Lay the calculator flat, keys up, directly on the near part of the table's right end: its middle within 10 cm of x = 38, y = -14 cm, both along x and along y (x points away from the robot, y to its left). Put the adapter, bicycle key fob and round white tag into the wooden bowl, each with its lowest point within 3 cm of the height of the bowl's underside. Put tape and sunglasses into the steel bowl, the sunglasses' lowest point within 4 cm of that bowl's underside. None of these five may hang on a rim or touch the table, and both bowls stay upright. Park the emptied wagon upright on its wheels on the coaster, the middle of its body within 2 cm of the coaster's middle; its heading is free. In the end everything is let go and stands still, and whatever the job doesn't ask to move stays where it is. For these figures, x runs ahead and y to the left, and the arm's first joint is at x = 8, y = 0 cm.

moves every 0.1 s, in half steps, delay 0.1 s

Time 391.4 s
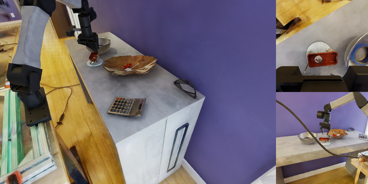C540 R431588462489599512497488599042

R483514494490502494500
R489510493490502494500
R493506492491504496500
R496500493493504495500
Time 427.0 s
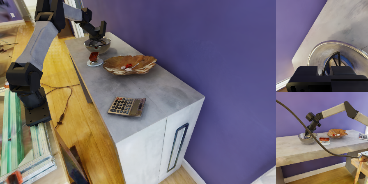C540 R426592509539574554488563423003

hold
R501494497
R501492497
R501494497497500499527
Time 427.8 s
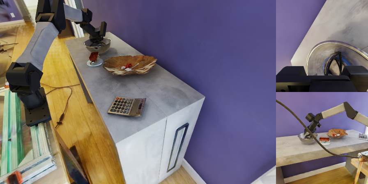C540 R426592510539574554488563423031

R499504494
R500508496
R498506497
R499504498
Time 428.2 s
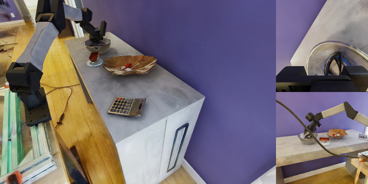C540 R426591509539575553488562422030

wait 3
R499490503503500498500
R499476505
R499452503506500499500
R498428501509500499500
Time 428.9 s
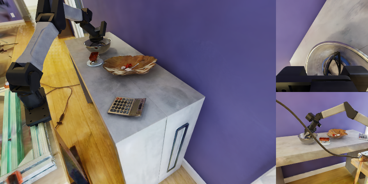C540 R426591509540575553488561422030

R497398495509500499500
R497366488511500498500
R495320484515500498529
R498324492520500498529
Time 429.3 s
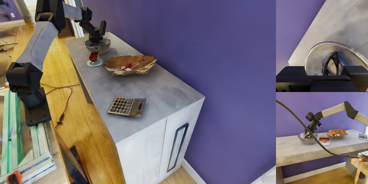C540 R426589507540576551488559420036

R498354497520500498518
R498354492520500498500
R496394489512500497500
R496414489509500499500
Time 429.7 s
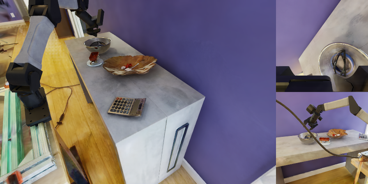C540 R426573507540573556488564424060

R498424492509500499500
R497430495509500499500
R496426498511500498500
R497424499513500499500
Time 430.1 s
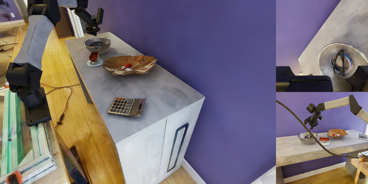C540 R426573505540574554488563423060

R498426501513500499500
R498434504513500499500
R498462501507500500500
hold
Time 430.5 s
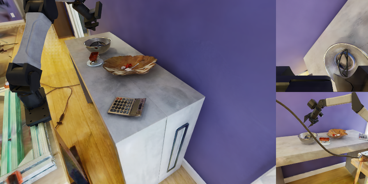C540 R426562506541570559489568427060

R497522502
R498526501
R498526501
R497526502
R498526501
R498526501
R498524501
R498524501
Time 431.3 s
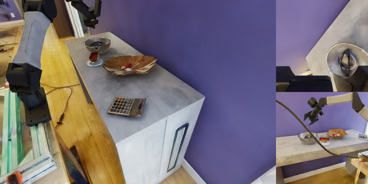C540 R426560506541569559489569428060

R498520501
R498510501
hold
R498494501
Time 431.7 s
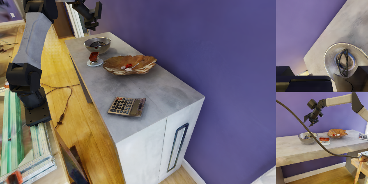C540 R426564506541571558488567427060

R498494501
R500494500
R500494500
R500494500
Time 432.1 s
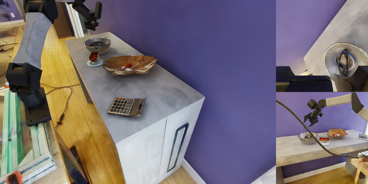C540 R426564506541571558488567427060

R500494500
R500494500
R500494500
R500494500
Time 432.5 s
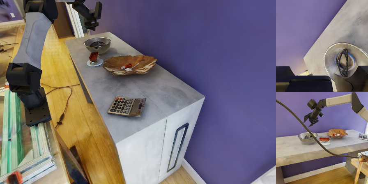C540 R426564506541571558488567427060

R500494500
R500494500
R500494500
R500494500
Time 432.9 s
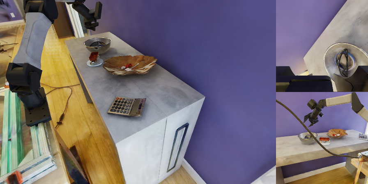C540 R426564506541571558488567427060

R500494500
R500494500
R500494500
R500494500
R500494500
R500494500
done
